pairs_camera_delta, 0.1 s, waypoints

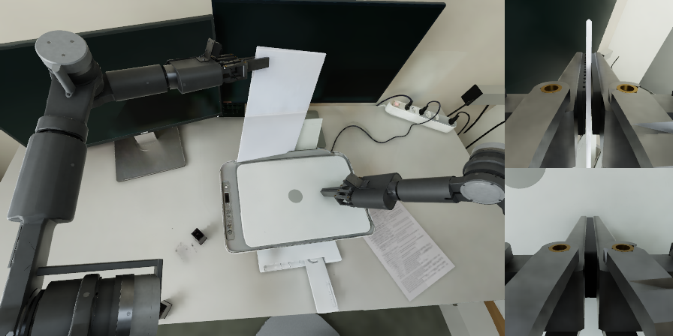R 215 71 666, -47 11 87, 60 -68 41, 0. L 19 -233 506, 86 -32 39, 50 58 -64, 3. Camera 770, 6 -48 -87

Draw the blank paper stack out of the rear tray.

R: position x=+1 y=+2 z=+1 rotation rx=-0.1 ry=+0.0 rz=+0.0 | L: position x=+4 y=+6 z=-12 rotation rx=-1.2 ry=+1.4 rz=+0.4 grip=-3
